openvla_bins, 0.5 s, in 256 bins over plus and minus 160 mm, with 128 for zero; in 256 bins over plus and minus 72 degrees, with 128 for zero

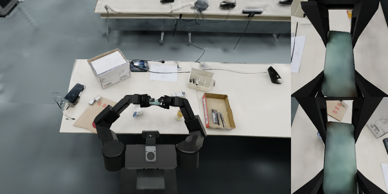R 101 47 1245, -75 7 66, 6 -98 17, 40. L 46 42 1237, 68 15 72, -5 99 -16, 40. Camera 1358, 0 -49 -87

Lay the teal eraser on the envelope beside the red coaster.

125 129 124 129 127 128 204 128 128 128 128 127 128 76
